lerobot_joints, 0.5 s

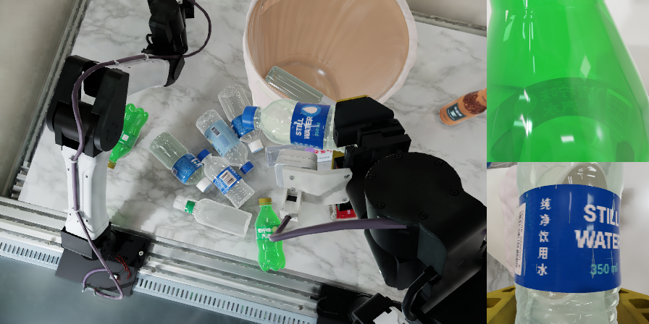R joints 49 77 100 -60 22 -80, 279 -88 380, 77 30 -57, 49 29 82, 54. L joints -5 140 85 50 -27 4, 639 314 97, 93 36 -8, 35 -93 -10, 56. Camera 143 8 759, 16 4 -99, 24 -97 0
{"right_j1.pos": 49.4, "right_j2.pos": 77.1, "right_j3.pos": 99.7, "right_j4.pos": -59.8, "right_j5.pos": 22.3, "right_j6.pos": -80.2, "right_grip.pos": 58, "left_j1.pos": -5.3, "left_j2.pos": 139.9, "left_j3.pos": 84.7, "left_j4.pos": 50.0, "left_j5.pos": -27.3, "left_j6.pos": 4.2, "left_grip.pos": 61}

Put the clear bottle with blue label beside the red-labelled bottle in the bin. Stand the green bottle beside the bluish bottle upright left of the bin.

{"right_j1.pos": 38.0, "right_j2.pos": 99.8, "right_j3.pos": 123.6, "right_j4.pos": -60.8, "right_j5.pos": 15.9, "right_j6.pos": -76.3, "right_grip.pos": 51, "left_j1.pos": -4.9, "left_j2.pos": 145.1, "left_j3.pos": 85.0, "left_j4.pos": 57.0, "left_j5.pos": -27.9, "left_j6.pos": 3.0, "left_grip.pos": 54}
